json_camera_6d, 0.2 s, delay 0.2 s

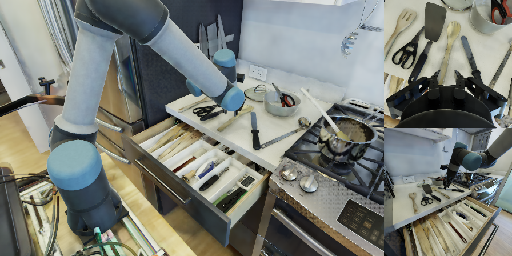R 172 -74 1022, 21 60 77, 89 21 -40, 38. Camera 618, -2 -82 -58
{"arm": {"position": [0.172, -0.074, 1.022], "rotation": [0.401, -0.772, 0.493, 0.893, 0.208, -0.399], "gripper": 0.038}}

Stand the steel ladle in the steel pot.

{"arm": {"position": [0.229, -0.071, 0.961], "rotation": [-0.431, -0.576, 0.694, 0.901, -0.317, 0.296], "gripper": 0.038}}
